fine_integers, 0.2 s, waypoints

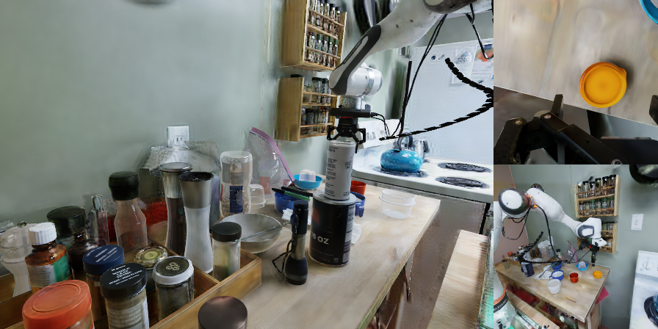R 558 -323 136, 1 4 -100, 96 28 2, 87. Camera 110 721 313, 68 -70 -22, -72 -70 2
55761,-32326,13623,-18789,-25046,-570,8739

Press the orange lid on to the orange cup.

54640,-32065,13811,-19051,-24935,-128,8760
